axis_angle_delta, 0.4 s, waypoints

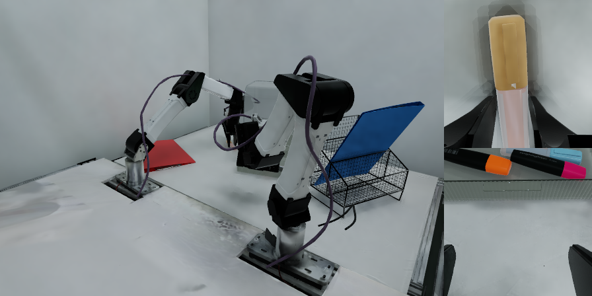R 233 -79 112, 92 29 -28, 30 -95 0, 83. L 511 256 17, 23 33 -92, 80 -61 -1, 21. Camera -548 -538 516, 72 58 -37, 63 -78 0

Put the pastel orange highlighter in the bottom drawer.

right position: 0.0 0.0 0.0; gripper: 8.4
left position: -0.1 0.0 1.4; rotation: -0.25 0.08 -0.97 0.6; gripper: 0.6
